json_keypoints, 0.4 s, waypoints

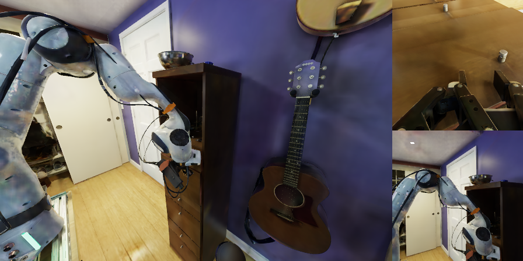R 553 -128 58, 38 43 -82, -7 90 44, 39. Camera 163 -601 489, 69 66 -30, 69 -73 0
{"arm": {"points": [507.6, -179.9, 155.9, 555.4, -154.6, 44.8, 551.0, -101.9, 70.4]}}

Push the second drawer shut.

{"arm": {"points": [511.5, -183.6, 155.9, 560.9, -161.5, 44.8, 557.7, -107.9, 69.8]}}
